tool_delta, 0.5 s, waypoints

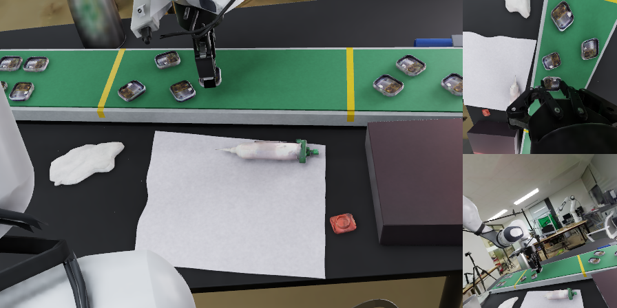R -110 659 748, -1 100 -2, -4 2 100, 46. Camera 748, -8 76 64, 99 11 0

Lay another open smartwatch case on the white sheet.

R520350524498499519460
